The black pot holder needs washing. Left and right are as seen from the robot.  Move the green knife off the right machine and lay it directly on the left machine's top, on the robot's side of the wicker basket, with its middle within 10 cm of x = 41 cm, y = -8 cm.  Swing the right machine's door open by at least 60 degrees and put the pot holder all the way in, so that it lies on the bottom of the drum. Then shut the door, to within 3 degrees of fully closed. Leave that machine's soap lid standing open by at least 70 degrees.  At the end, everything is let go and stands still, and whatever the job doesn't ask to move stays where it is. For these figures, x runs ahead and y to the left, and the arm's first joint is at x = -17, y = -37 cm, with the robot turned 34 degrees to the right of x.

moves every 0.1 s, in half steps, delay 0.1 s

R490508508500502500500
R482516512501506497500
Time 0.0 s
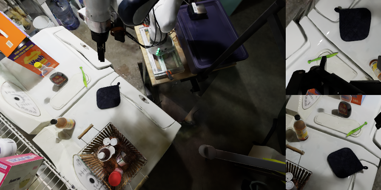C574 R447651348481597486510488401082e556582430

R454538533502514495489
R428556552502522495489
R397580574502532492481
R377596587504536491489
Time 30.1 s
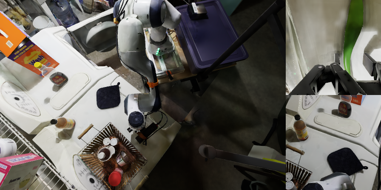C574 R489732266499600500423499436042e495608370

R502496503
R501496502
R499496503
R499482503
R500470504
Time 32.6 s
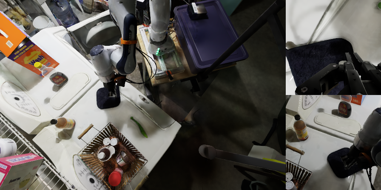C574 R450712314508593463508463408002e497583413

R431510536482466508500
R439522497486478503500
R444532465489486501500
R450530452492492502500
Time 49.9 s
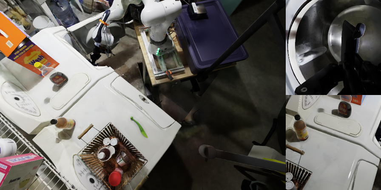C574 R375794416454562436463422450008e478678489

R475626438508498489492
R481628437507498487492
R484630435507496487492
R489622440509494491492
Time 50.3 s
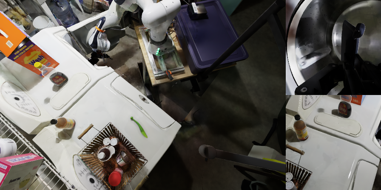C574 R368805409456565438457424451008e469684477

R494614444511492491492
R502606451512492493492
R511604457512492493492
R521602463511492496492
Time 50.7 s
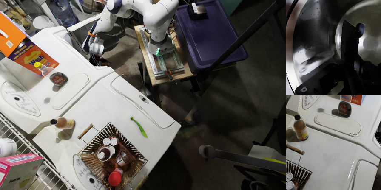C574 R362813402457567439455426450008e459685463

R524602466511494496492
R530600467514494497492
R533600465516492496492
R537598463516492496492
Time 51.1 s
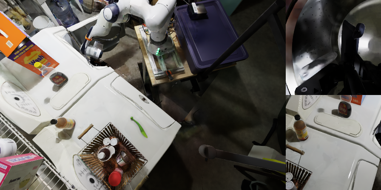C574 R361820398457568441454427450008e453687450

R540596464516492496492
R539594467516492496492
R539592471519492496492
R537584477519490496492
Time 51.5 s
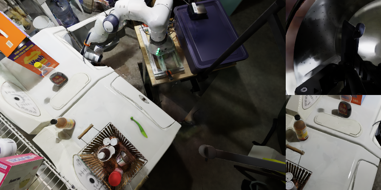C574 R362828392458570443451429449008e451689434

R536576482518490499492
R534560490515490498492
R531548501515490498492
R531542510512490498492
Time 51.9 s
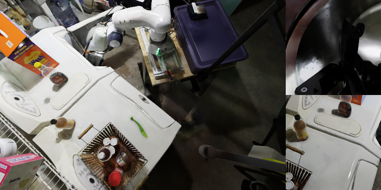C574 R362832387458572445452431446008e451691419

R532540521510492497492
R533542523510494497492
R534542520509494495492
R534540511507494496492
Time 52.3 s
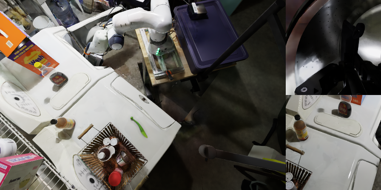C574 R363834390459573446452432444008e452692416

R525530504505494497492
R513516499
R499504498
R493498499
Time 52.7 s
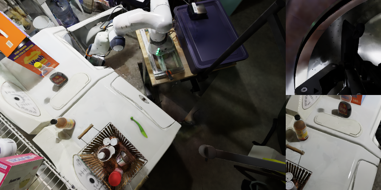C574 R367838390461575446453434441008e453693415

R492496502
R495498503
hold
hold
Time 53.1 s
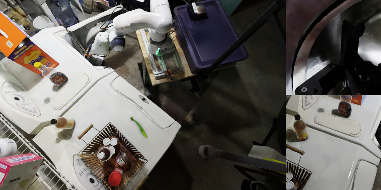C574 R366837390461575446453434441008e453694415

hold
R501500502500500500526
R501500502500500500526
R501500502500500500525
R501500502500500500517
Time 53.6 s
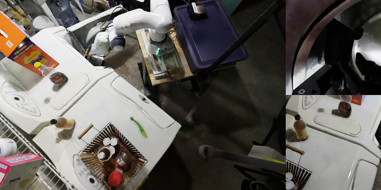C574 R366837390461575446453434441026e453694415

R501500502500500500508
hold
hold
hold
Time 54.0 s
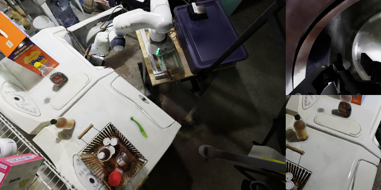C574 R366837390461575447453434442034e453694415

hold
hold
hold
hold
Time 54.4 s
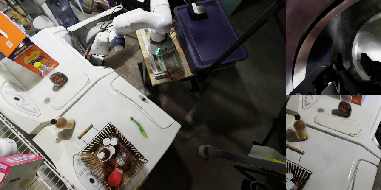C574 R366837390461575447453434442034e453694415

hold
hold
R505490513
R510480522498500501500
R517460543495500503500
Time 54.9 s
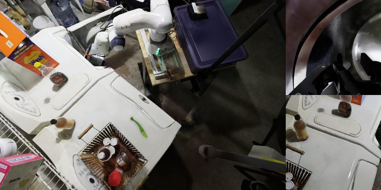C574 R367837391461575447453434441034e452692417

R522442556491500505500
R528418567490502506500
R533402571491502505500
R543374577495504503500
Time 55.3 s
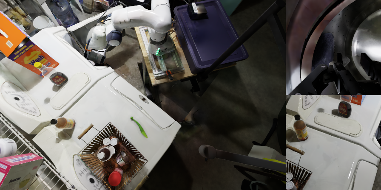C574 R370831400458572445455431443034e448682423

R550350582497504502500
R556338579498504501500
R557332578498504501500
R554350568
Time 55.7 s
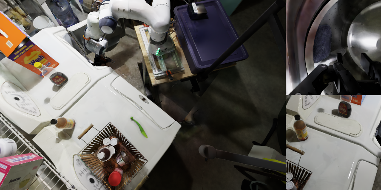C574 R374813413456572446455430444034e445662431

R549370560498504501500
R541404544
R530432529
R519460517
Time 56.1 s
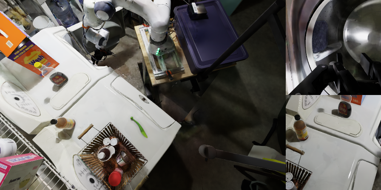C574 R380798421455572447454430445034e446645435

R509476509
R501486506
R497490506
R493492508
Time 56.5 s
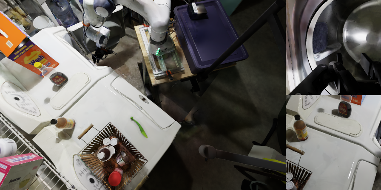C574 R382796420456572446453430445034e447642435

R491492509
R491492509
R492494507
R497498502
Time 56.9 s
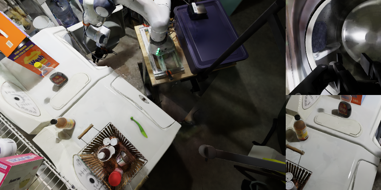C574 R381795422455571446454430446034e447641436

hold
R501502497
R501504497
R501504497
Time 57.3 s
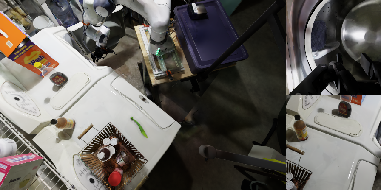C574 R381795422455571446455430445034e447641435

hold
hold
hold
hold
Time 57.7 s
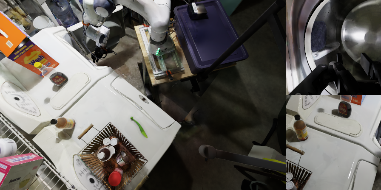C574 R381795421455571446454430445034e447641435

R506490506502502499500
R509478511503500498500
R525442528510500492500
R534406541513498490500
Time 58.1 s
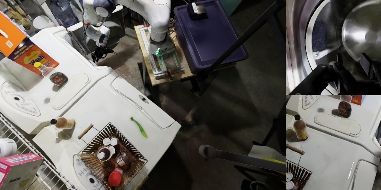C574 R382794423455572446454430445034e448637435

R550364557519496485500
R561334564522496483500
R567316570526496481500
R570310573526496481500
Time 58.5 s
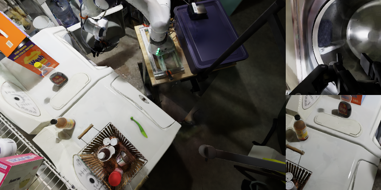C574 R387776433462579452450439438034e454622433

R564312579528494480492
R557318585530492481492
R541326594532488480483
R529332601535486480489
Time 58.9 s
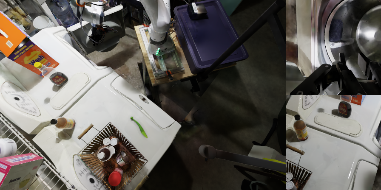C574 R394751446474589462447454428023e468602431

R517342612536486482480
R509352619536484482488
R504382635532482484486
R499408654529480486495
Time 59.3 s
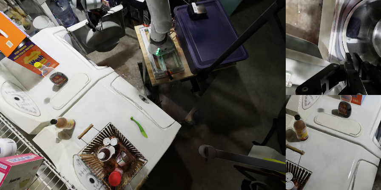C574 R397729465487597478450474417002e479591431

R491446672527480487500
R485478687525478488500
R478502694525478488500
R473518701525474488500
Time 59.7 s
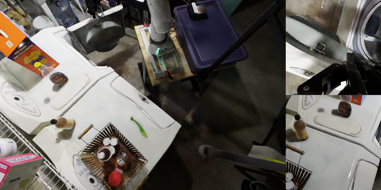C574 R399721489493599489455487411000e480592435

R450538697522476490500
R431550692517478490500
R405566679512482493500
R385580667506486494500
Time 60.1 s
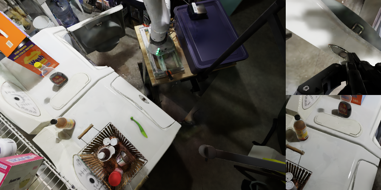C574 R395724516498600498461497408000e470603443

R392608631503488498500
R403630600500490500500
R427632559498490501500
R445624528497490504500
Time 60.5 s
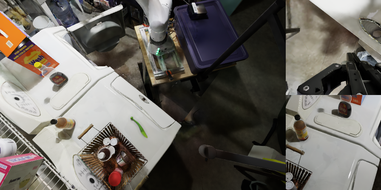C574 R386739532502600501462501407000e460619452

R461588504496492505500
R471556489498492508500
R479528482499494510500
R487512477499494510500
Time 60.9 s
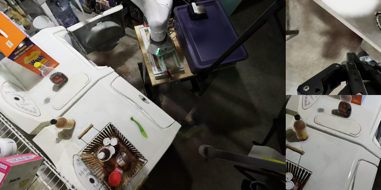C574 R385750532504600500463501407000e456629455

R497506470499494510500
R504502461499494510500
R515498441499494510500
R526496424497494511500
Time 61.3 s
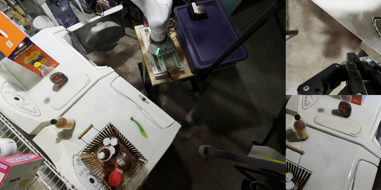C574 R387751529504600500463502407000e456626453

R539494398497494511500
R551494370495494507500
R557494351494494506500
R559494339494494506500
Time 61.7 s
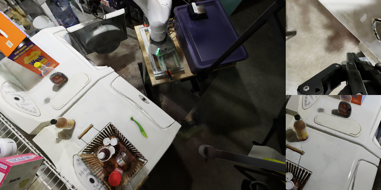C574 R392751518502600501463502407000e458618447

R553494337496494505500
R548494340497496506500
R534494344498498505500
R525492348498498505500
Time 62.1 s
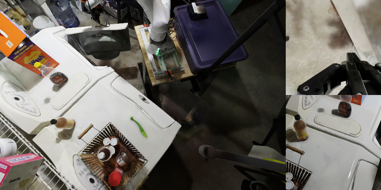C574 R398752496502600500465500406000e462609438

R510490354499498507500
R499488363499498507500
R489486373500500509500
R482486382500500509500
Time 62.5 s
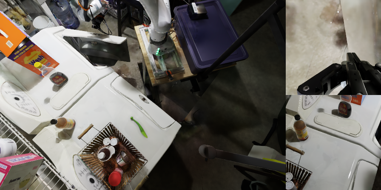C574 R400752475503600499465500406000e465604429

R476488392500500509500
R471490399499500507500
R467490413499500507500
R464490424501498506500
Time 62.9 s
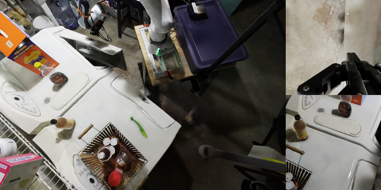C574 R398751459502600499465500406000e467602423

R463490434501498506500
R461490439501498506500
R458490446501498506500
R457490451501498506500
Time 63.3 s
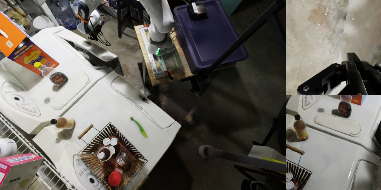C574 R396751449502600499465500406000e467602419

R454490455501498506500
R454492455501498506500
R457494460501498506500
R459496463
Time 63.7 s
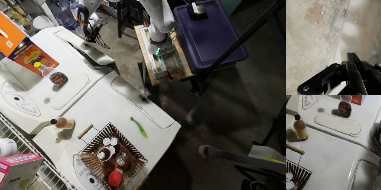C574 R392750443501600499464499407000e468602416

R460498470
R460500474
R460502474
R460504474
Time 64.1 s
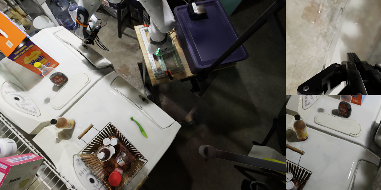C574 R390749439500600499464499407000e468602415

R460506474
R462506473
R468506479
R473506485
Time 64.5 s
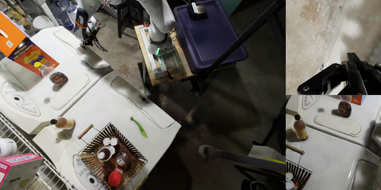C574 R387749436499600499464499407000e468602414

R477506492
R478506494
R478506494
R478506494
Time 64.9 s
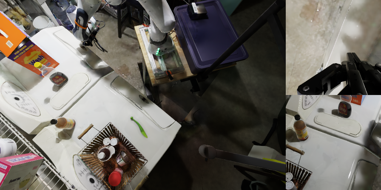C574 R387749436499600499464499407000e468602413

R478506494
R478506494
R483492498
R489480501
R501442506
R515406510500496500500
R519370473498480501500
R525348434497466502500
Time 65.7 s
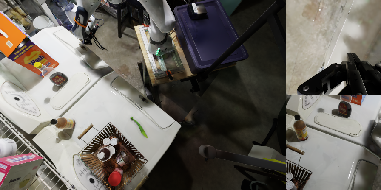C574 R387742438500600501467501406000e472599414

R520350381495452503514
R519362350493444504500
R510396329485434506519
R502428320477426508510
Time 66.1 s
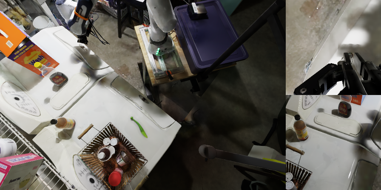C574 R387722418499600498491498400014e483590414

R494456320473420508524
R484472319468418509518
R474478318466418510534
R464480316466420510526
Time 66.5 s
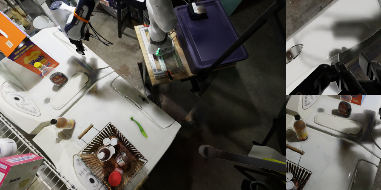C574 R388716390499599485530485406038e487588412

R456490332466424510531
R453500345468428509523
R445518373476448506516
R438532393482466505507
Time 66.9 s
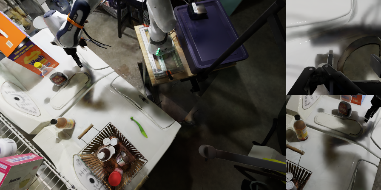C574 R385715366504596472561476424070e482592409

R433546414489482504500
R430554424490490503500
R440546442492494502500
R447536454492496502500
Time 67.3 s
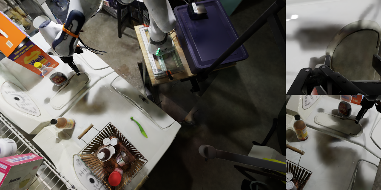C574 R379721356505596471566475429070e475598405

R459520468492498502500
R468508476492498502500
R477498483492498502500
R482494485492500502500
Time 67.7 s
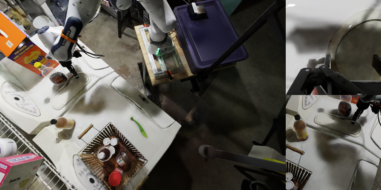C574 R376725354505596471566475429070e471602403

R488494486492500502500
R488496486492500502500
R490498490494498501500
R492500493
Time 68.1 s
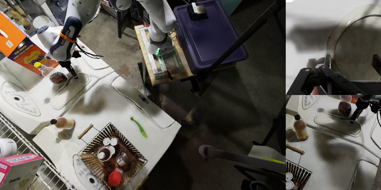C574 R375724352505595469566474430070e471603403

R495502498
hold
hold
hold
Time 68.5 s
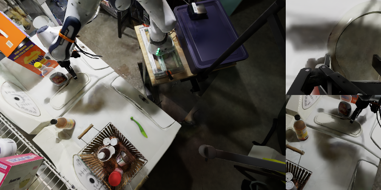C574 R374724352505595468567473430070e470604403

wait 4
R503504501
R504510500
R504516500
R504522500
R504518500
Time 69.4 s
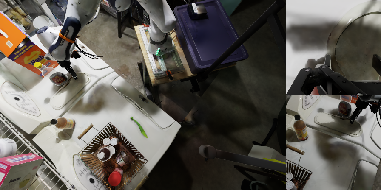C574 R375725352505595468567473431070e469604403

R502520499
R500520500
R497516499
R496518500
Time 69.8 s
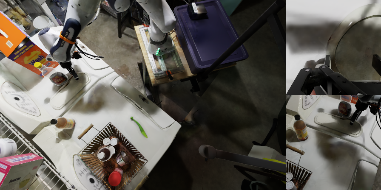C574 R376727352507594468567472431070e469605403

R500500500500500500500
R500500500
hold
hold
